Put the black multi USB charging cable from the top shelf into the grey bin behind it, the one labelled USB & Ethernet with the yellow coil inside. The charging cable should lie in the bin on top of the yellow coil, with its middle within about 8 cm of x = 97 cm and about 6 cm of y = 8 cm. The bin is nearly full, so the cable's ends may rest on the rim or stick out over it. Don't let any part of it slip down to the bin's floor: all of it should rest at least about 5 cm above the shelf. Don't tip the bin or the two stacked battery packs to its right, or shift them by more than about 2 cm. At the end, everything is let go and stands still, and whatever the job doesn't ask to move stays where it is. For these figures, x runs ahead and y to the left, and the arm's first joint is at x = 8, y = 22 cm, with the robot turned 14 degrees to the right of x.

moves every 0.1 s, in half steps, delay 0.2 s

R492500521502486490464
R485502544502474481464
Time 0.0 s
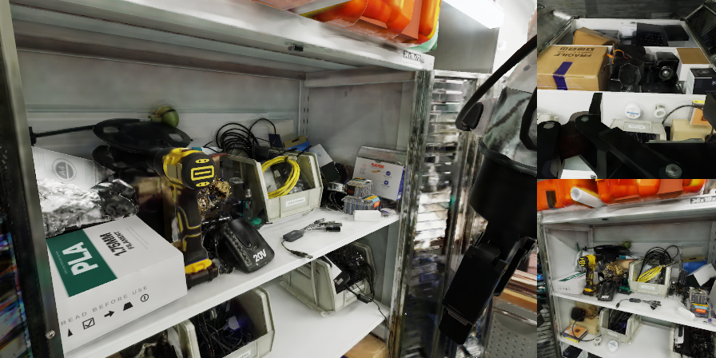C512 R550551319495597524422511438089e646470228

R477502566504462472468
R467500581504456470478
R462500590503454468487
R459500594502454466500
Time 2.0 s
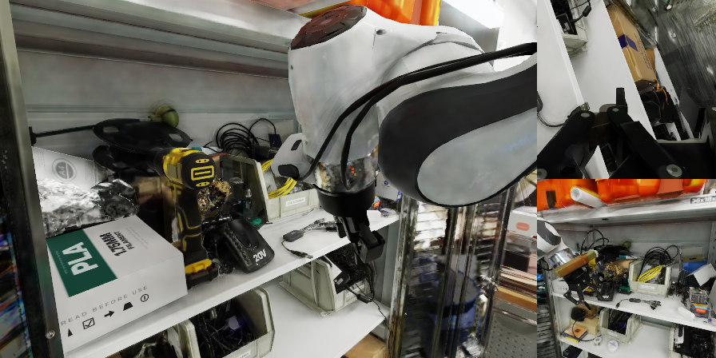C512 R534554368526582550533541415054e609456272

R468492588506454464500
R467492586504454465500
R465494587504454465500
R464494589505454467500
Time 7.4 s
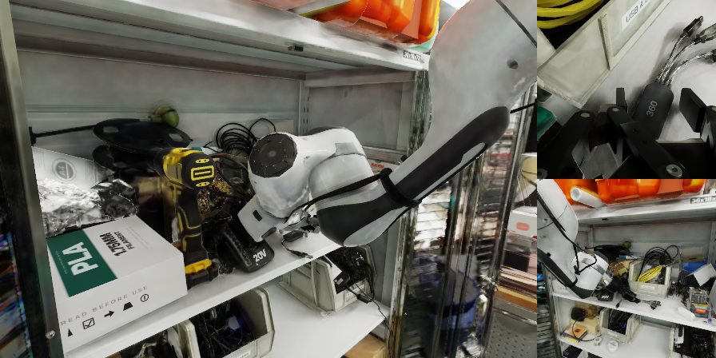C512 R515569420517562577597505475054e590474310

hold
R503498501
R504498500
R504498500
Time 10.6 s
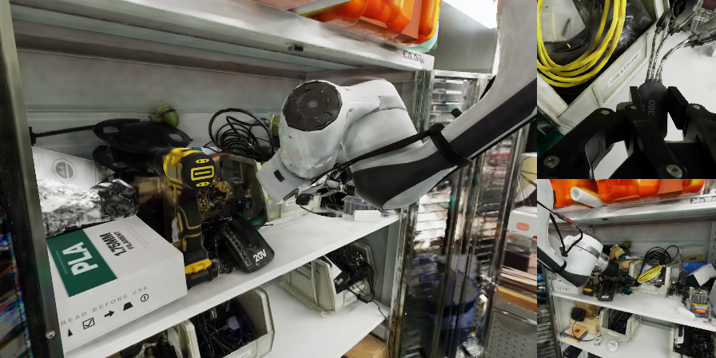C512 R521542418506552585599510486030e599463295

R516490488505492496490
R512498488503492497490
R510498489503492497490
R509496491504494498490
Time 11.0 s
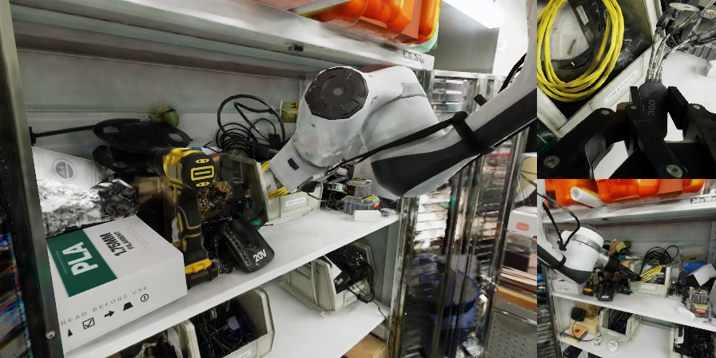C512 R523538418504550587599510489030e602461292

R512494492
R511492495
R507494497
R504498498
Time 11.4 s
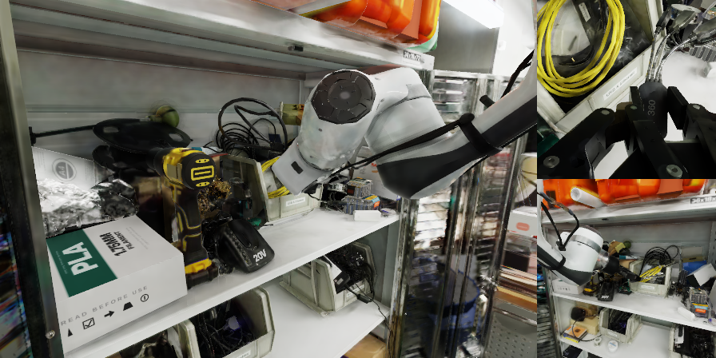C512 R524538417502549587599509492030e603461291

hold
hold
R496502502
R496502502
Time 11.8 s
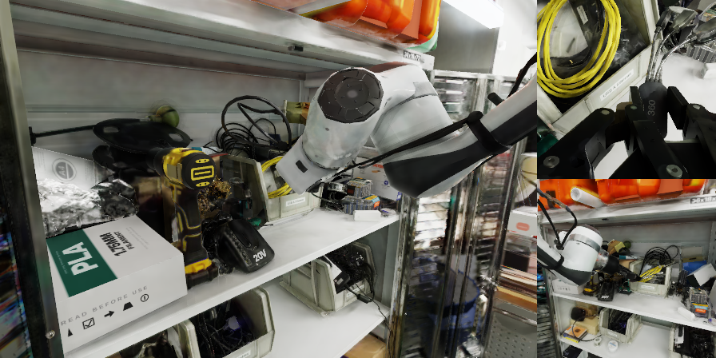C512 R524537417502548588599509492030e603460290

R496500502
R496500502
R496500502
R496500502
R497500503
R491488513505484496490
R487476524511470491490
R486464537515458489490
R488458545518454487490
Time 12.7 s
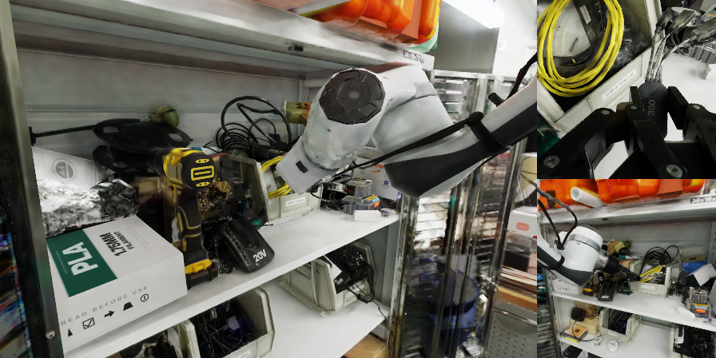C512 R523537417497547588600508499030e604460290

R483454554519452489490
R475452560519452489490
R459462574516458491490
R445470587514462491490
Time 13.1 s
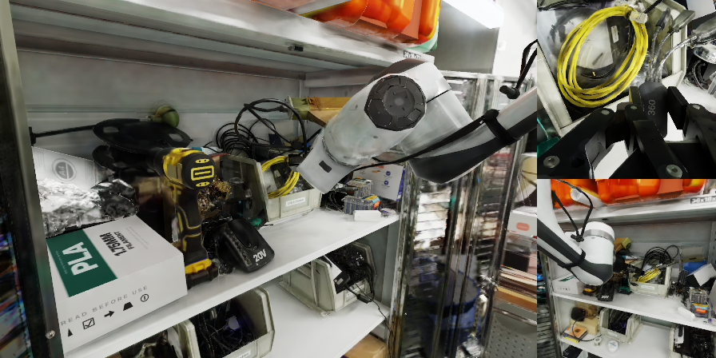C512 R522531422480540590598501521030e605460292

R438480590510468493490
R430494596506474495490
R429504594503480497490
R433510588501484497490
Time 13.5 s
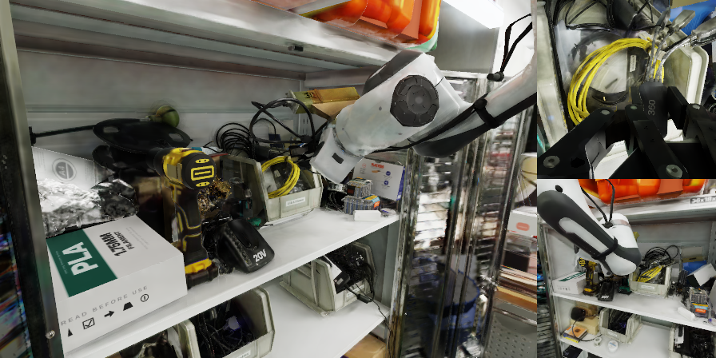C512 R517526431466535587592494538030e604464300

R441510578503488497490
R449512565501490497490
R456512553501492497490
R460512543501494497490
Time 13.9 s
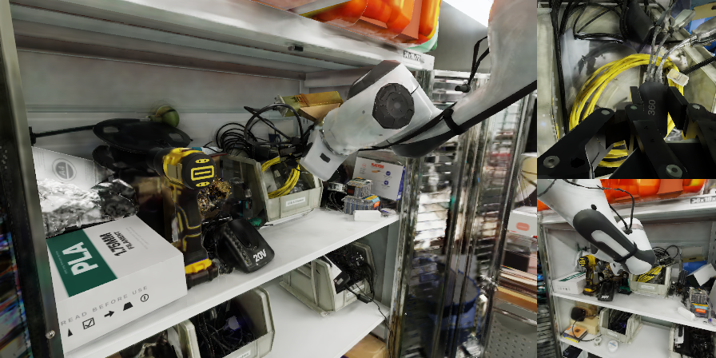C512 R510528443461535585589493544030e600471311

R464510536501494497490
R468508530
R473502523
R474502521
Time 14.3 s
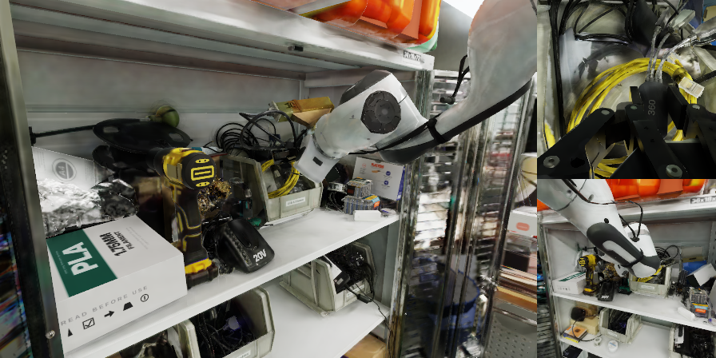C512 R507531447459536584588492546030e599475316

R475504518
R475508518499498498490
R477510517
R479506516
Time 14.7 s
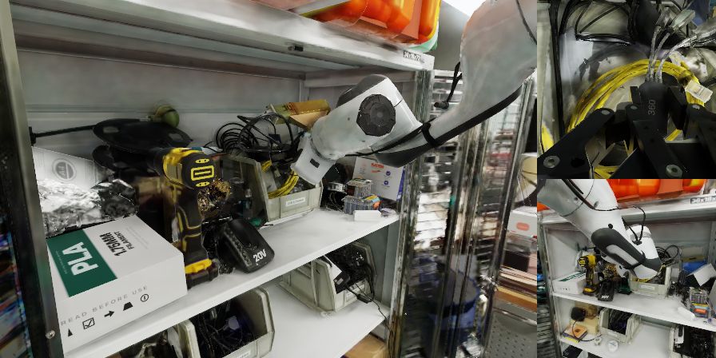C512 R506532449459536584588492547030e598477318

R482502513
R483496510
R484494509
R484494509
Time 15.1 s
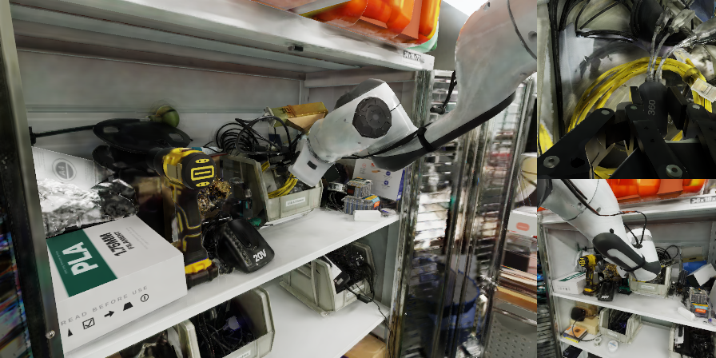C512 R505533449459537583588492547030e597478319

R486496509
R487498506
R491500504
R495500504
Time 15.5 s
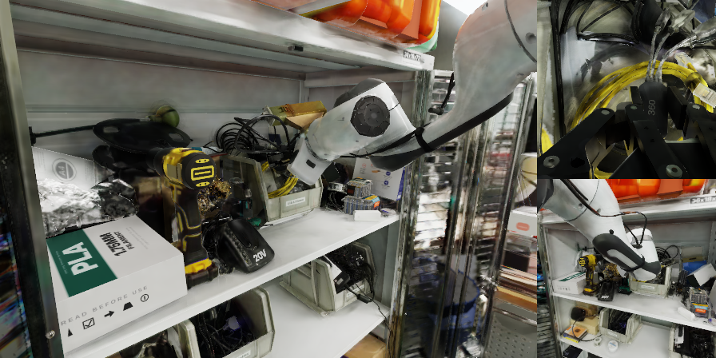C512 R504533450459536583588492547030e596479320

hold
hold
hold
hold
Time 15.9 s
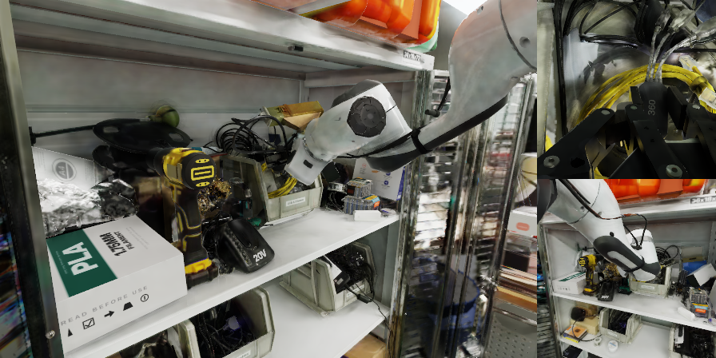C512 R503533451458536583588491548030e596480320

hold
hold
R501500497500500500514
R501500497500500500513
R501500497500500500513
